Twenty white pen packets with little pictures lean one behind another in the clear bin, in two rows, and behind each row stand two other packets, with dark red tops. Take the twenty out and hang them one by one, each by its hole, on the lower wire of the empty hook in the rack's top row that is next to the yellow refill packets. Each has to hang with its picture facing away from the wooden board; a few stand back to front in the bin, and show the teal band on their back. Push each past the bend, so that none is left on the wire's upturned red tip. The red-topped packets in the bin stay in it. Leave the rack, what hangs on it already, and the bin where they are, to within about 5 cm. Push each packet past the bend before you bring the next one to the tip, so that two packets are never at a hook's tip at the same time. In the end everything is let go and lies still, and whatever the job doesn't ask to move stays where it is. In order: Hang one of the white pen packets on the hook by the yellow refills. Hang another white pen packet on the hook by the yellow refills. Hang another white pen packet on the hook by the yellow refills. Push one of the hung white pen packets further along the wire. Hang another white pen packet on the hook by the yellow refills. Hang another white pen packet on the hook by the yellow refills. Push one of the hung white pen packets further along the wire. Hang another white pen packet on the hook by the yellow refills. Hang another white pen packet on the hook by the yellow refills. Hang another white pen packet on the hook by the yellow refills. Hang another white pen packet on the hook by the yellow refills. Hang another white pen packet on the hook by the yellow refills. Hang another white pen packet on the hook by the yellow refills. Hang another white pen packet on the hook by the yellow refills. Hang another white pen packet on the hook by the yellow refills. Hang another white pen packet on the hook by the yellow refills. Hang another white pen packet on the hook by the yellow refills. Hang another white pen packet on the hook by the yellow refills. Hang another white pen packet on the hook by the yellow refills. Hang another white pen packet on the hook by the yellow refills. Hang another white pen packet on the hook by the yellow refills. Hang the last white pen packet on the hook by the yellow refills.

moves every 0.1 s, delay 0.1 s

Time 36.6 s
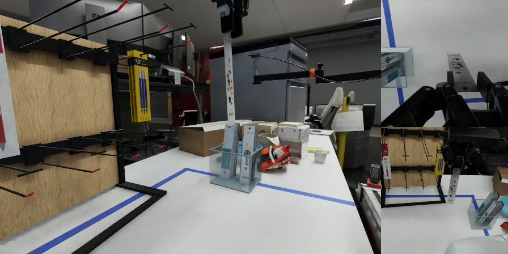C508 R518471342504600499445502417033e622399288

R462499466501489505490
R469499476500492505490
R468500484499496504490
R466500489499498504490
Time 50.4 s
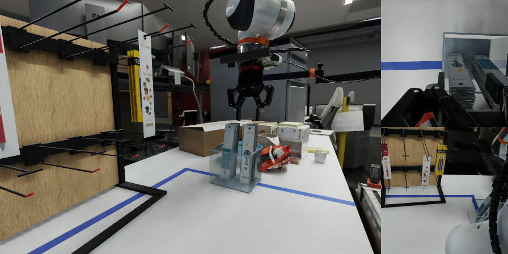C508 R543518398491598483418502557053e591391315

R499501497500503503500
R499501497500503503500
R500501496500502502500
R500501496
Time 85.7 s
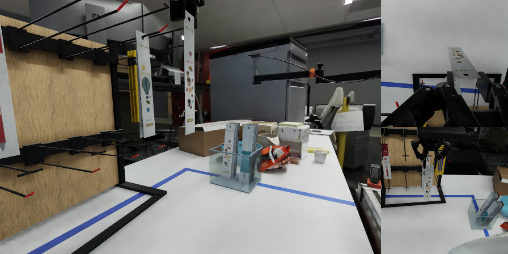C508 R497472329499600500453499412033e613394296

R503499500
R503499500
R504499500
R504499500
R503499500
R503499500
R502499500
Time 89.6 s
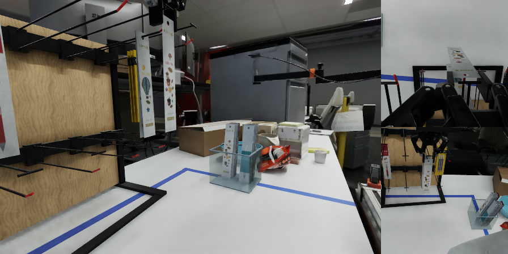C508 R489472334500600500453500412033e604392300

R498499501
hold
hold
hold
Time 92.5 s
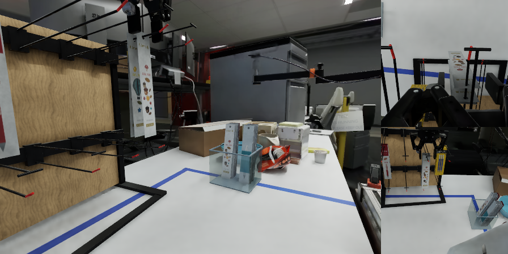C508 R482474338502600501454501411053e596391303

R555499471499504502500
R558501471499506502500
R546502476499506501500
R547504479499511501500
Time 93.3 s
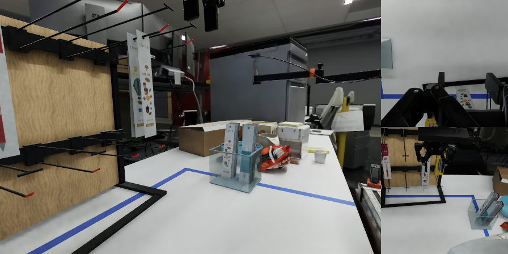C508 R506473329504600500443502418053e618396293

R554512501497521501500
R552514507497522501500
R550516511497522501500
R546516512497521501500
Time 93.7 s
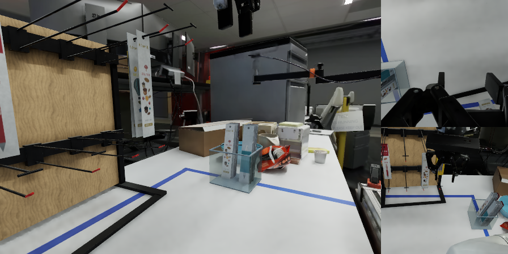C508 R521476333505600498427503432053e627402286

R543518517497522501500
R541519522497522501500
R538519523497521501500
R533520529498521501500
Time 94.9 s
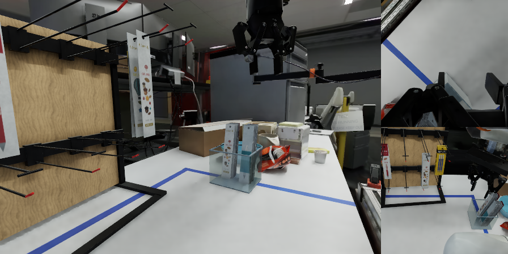C508 R541489362501599489401499484053e619400282

R490515547497521499500
R487515548497521499500
R486514546497521500500
R484515546497521500500
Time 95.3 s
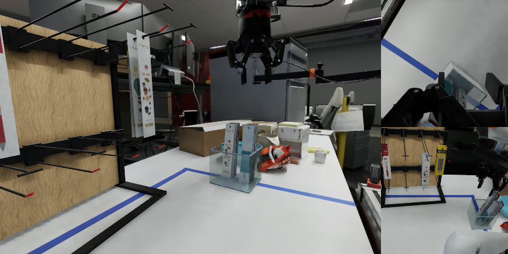C508 R540493375500599487400501502053e609395291

R482515546497522501500
R481514543496521502500
R481515544496522502500
R481517545496523502500
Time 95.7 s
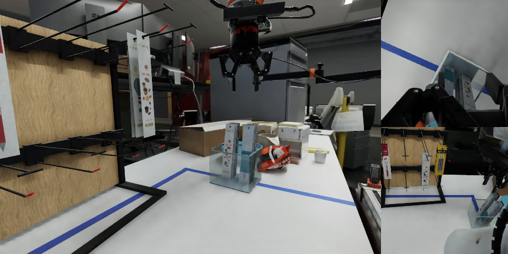C508 R536497388498599485402501520053e600392303

R482517543497522502500
R484523541497522502500
R486528537497522502500
R488529534497521502500
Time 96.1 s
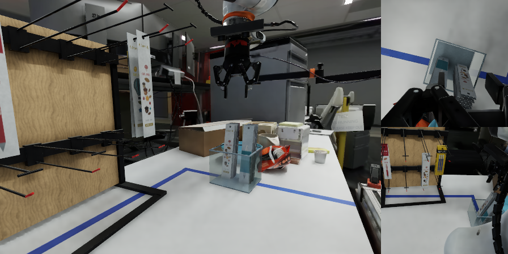C508 R533501398494598483407501537053e593391313

R490522524498516502500
R492521517499513502500
R494519512499511502500
R495518508499511502500
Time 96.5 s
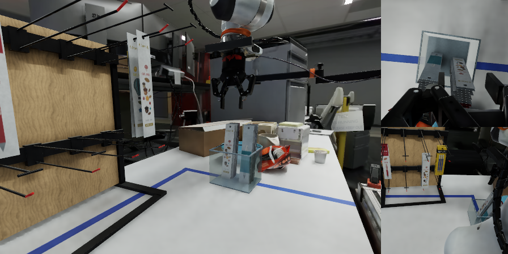C508 R532510406491598482413501549053e587392322

R496517507499510502500
R497515506500509502500
R497512505500508502500
R497511504500507502500
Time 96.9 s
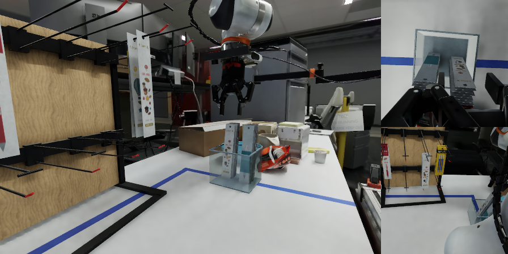C508 R532515408490598482416501554053e585393325

R497510504500507502500
R497510504500507502500
R498509503500507502500
R498506502500506501500
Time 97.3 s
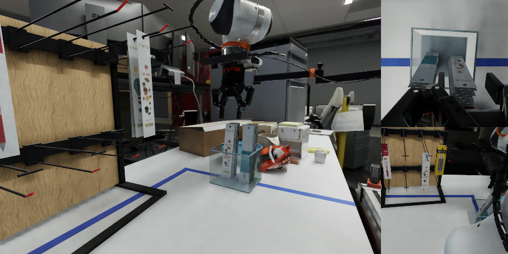C508 R532517409489598482417501556053e584394326

R498503501500505501500
R497501501501505501500
R497500501501504502500
R497500500501504502500
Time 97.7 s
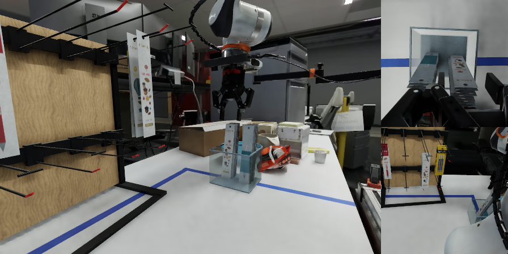C508 R532518410489598482418501557053e583394327

R498500499500503501500
R499501498
R499501497
R499501497
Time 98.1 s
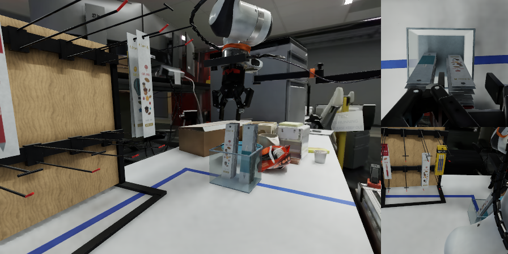C508 R531518410487598482420500560053e583394327

R499501497
R500501497
hold
hold
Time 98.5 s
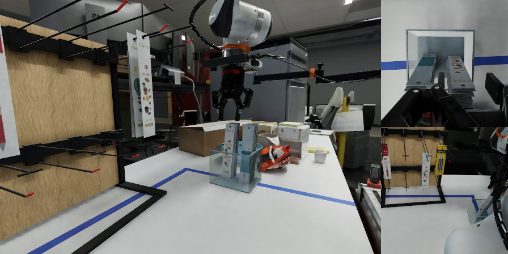C508 R531518409487598482420501560053e583394327

hold
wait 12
R499505500
R499509500501500500500
R498512501
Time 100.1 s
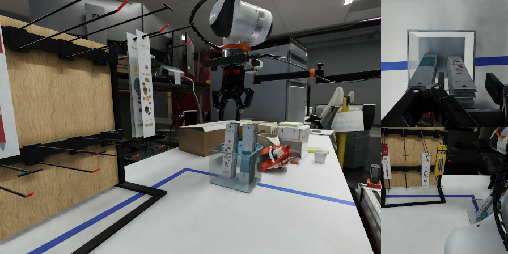C508 R531519409487598483420500560053e584394327

R498510501
R498511502501500499500
R498511504
R499513505
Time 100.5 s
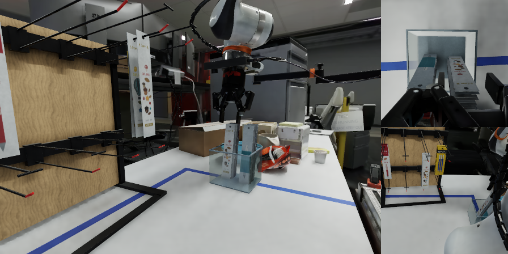C508 R531520409487598484420500560053e584394327

R500514507
R500513506
R499510506
R499508505
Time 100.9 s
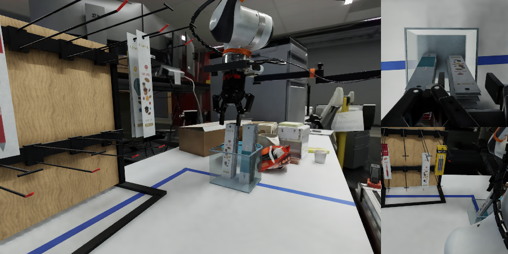C508 R531523409488598484420500560053e583394328

R499506505
R498505505
R498505505
R498505505
R498503505
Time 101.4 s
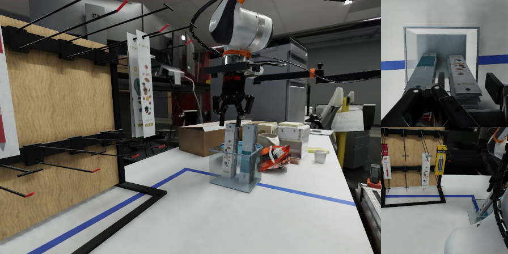C508 R532524409488598484420500560053e582394329

R498501504
R498500504
R499499502
hold
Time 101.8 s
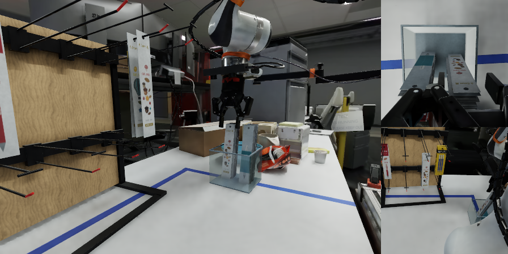C508 R531525410488598484420500560053e581395330

hold
hold
R501499498
R501499498
R501499498
R501499498
R501499498
R501499498
R501499498
R501499498
R501499498
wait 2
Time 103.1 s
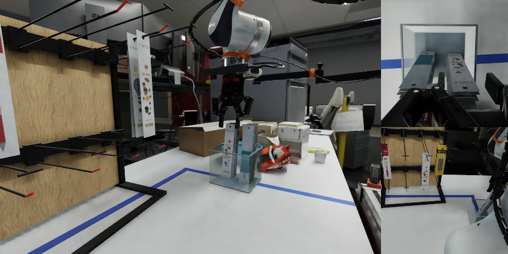C508 R531525410488598484420500560053e581395330

hold
hold
R500499500500500500460
R500500500500500500460
R500500500500500500460
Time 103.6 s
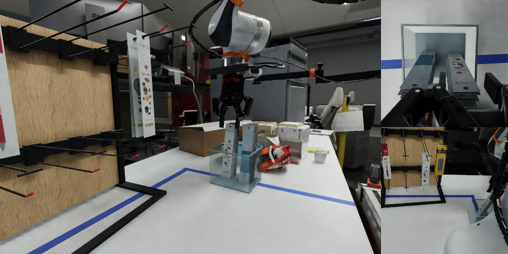C508 R531525410488598484420500560041e581395330

R500500500500500500460
R500500500500500500467
R500500500500500500467
R500500500500500500467
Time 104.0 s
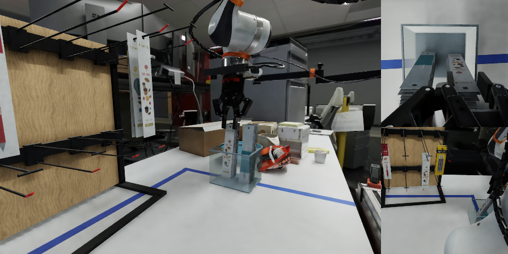C508 R531524410488598484420500560033e582395329

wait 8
R500494499
R499488499
R499474499
R499462500
R501447501
R504436503
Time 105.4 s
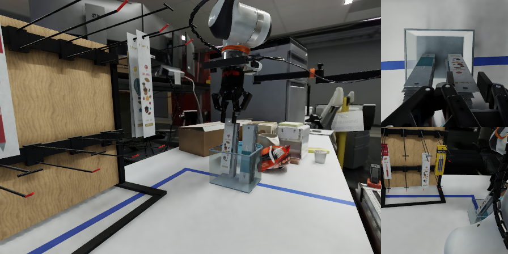C508 R530516410486598482419499559033e584394326

R506431502502500498490
R508430500502499497490
R509441493503491496490
R510452487503484496490
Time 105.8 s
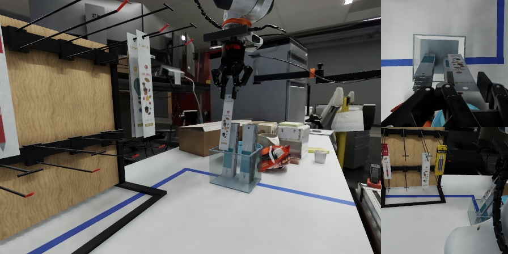C508 R531494409486598483417498556033e590392318

R510466479504479496490
R510475473504476496490
R510483467505474496490
R511488462505473496490
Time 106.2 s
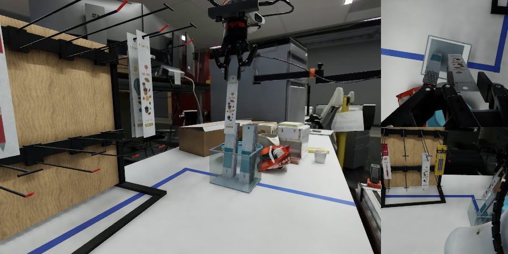C508 R533483401492598482407499536033e595391310

R512492458505473497490
R513494456506473498490
R511494456506473499490
R510494455506473499490
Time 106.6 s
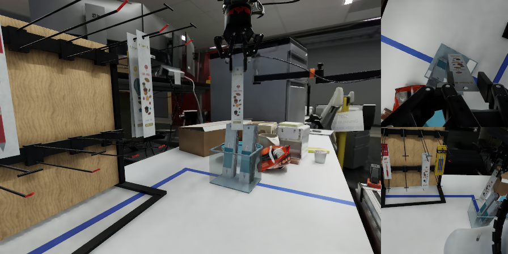C508 R534480389498599484400499509033e602392302

R506494455506473499490
R503495456506473499490
R498495458506473500490
R495496459506473500490
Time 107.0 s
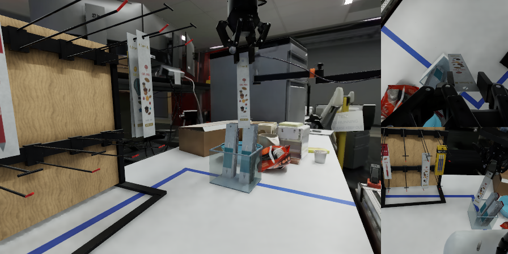C508 R534477377501599486401499485033e609394294

R492496461507473501490
R489496463507473501490
R485496465506473501490
R483496466506473501490
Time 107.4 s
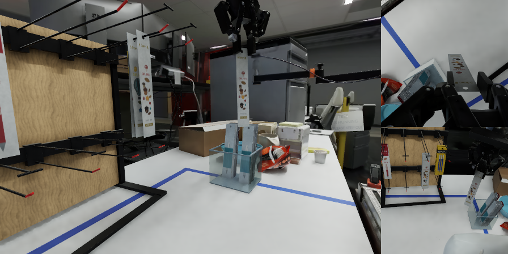C508 R530474364502600491409498459033e616397289

R479497468505473501490
R477497469505473502490
R475497469505473502490
R474497469504473503490
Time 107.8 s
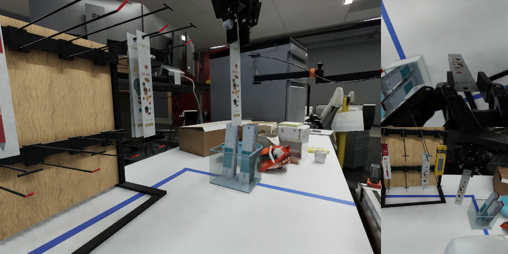C508 R523472351503600495426499433033e621398288

R472498468504473503490
R470498468503473504490
R467498467503479504490
R464498468502485505490
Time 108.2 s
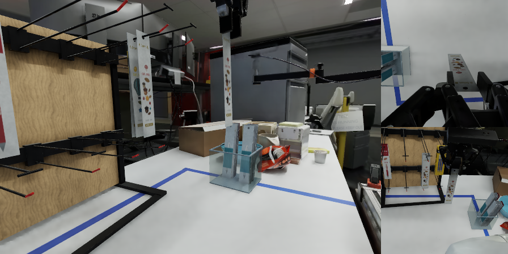C508 R517471340503600499446501416033e623399290

R464498471501490504490
R471499482501494504490
R469500489501497503490
R468501495
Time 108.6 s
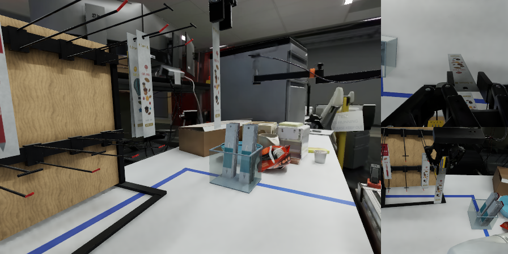C508 R512471332502600500453501412033e623399291

R466502496
R467502496
R469502496
R471501496
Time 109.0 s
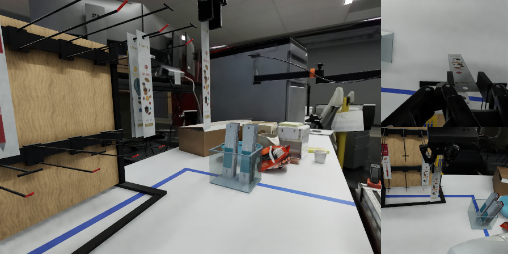C508 R507471331502600500455501411033e620397292

R473501496
R474501497500502503490
R474501497500502503490
R476501497500502503490
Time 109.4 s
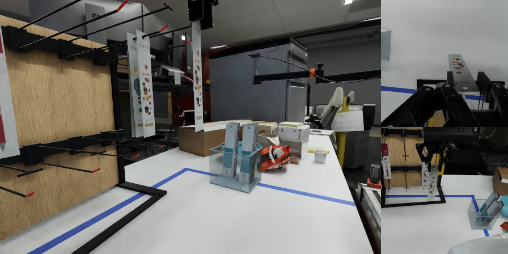C508 R504472330502600500455501411033e617396293

R478501498500502502490
R481501499
R483500499500502502490
R484500500500502503490
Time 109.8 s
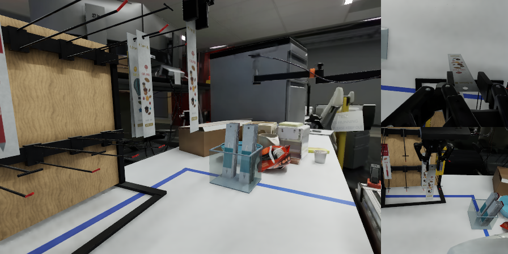C508 R502472329502600500455501411033e615395294

R485500500500502503490
R487501500
R491501500
R495501501
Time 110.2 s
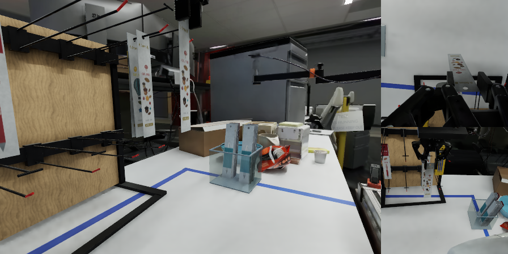C508 R499472329500600500454500411033e614395295

R498500502
hold
R502499501
hold
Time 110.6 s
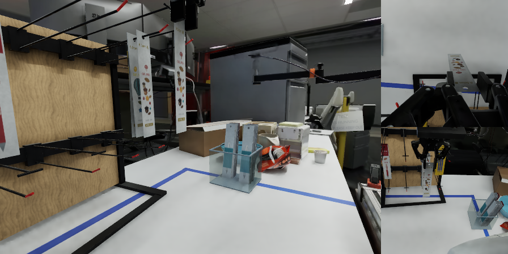C508 R498472329500600499453499412033e613394296

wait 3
R502500500
R502500500
R502500500
R502500500
R502500500
R502500500
R502501500
R502501500
R502502500
R502502500
R499501502
R495501504
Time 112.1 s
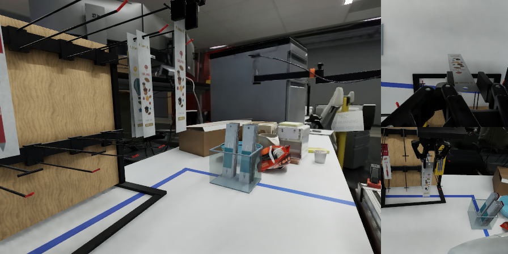C508 R498472329499600500453499412033e613395296

R492500506
R489500507
R488500507
R486500509
R484499510
R484499510
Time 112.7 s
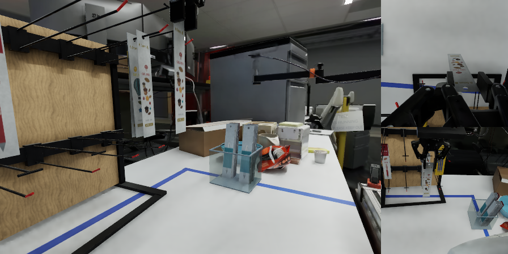C508 R497472329500600500453499412033e613394296

R483499510
R482498511
R484498511
R485498510
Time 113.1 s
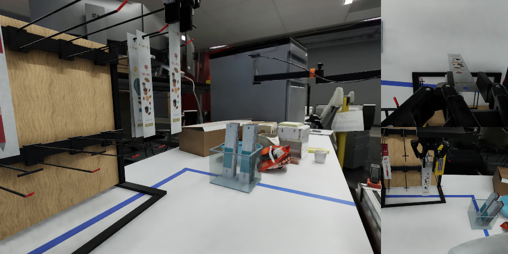C508 R495472330500600500454499411033e611394297

R488498509
R489498509
R490498509
R491498508
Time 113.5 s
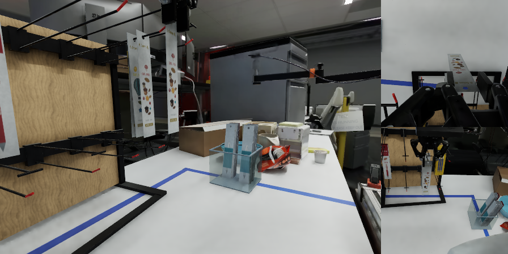C508 R494472331500600500453500411033e609393297

R492499507
R494500505
R496500502
R498499501
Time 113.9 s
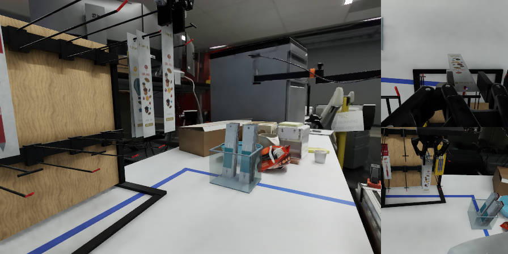C508 R492472332500600500453500412033e607393298

hold
R501498500
R501498500
R501498500
R501498499
R501498499
R501498499
R501498499
R501498499
R501498499
R495502503
R489506506
R480507511
R471507515
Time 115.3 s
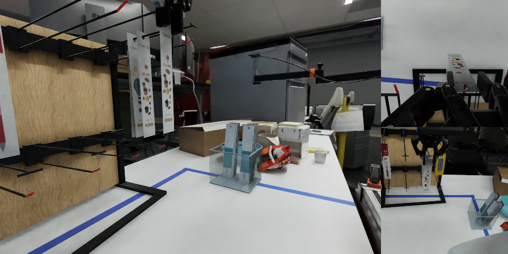C508 R491473333500600500453500412033e605392299

R466506517
R464505518
R469503515
R479502509
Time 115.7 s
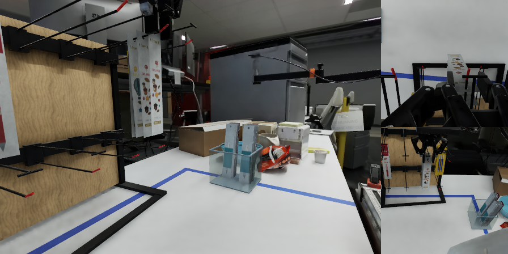C508 R486474336499600500453500412033e601392301

R486502505
R491502502
R493502502500500499520
R494502501500500499520
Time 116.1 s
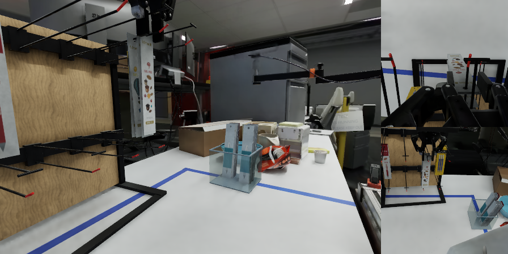C508 R483474338499600500453500412033e598391303

R495502501500500499520
R497503500500500499514
R501507499499500498505
R503508499
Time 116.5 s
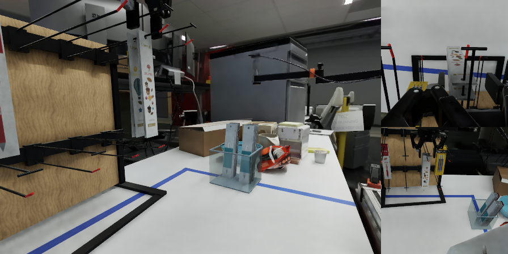C508 R481473338498600501454500411053e596391303

R513505494
R523502489
R536499482
R548498476
